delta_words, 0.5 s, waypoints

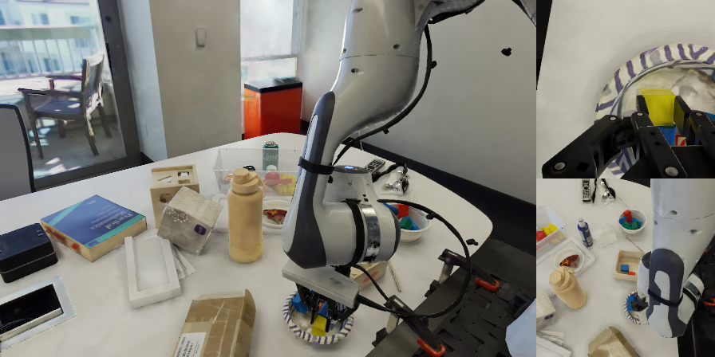R 124 604 498, -6 99 -11, -84 1 54, 28. Camera 639, 1 47 88, 100 -2 0

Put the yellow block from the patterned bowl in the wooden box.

R right 7 up 90 away 5 cw 1 close 28
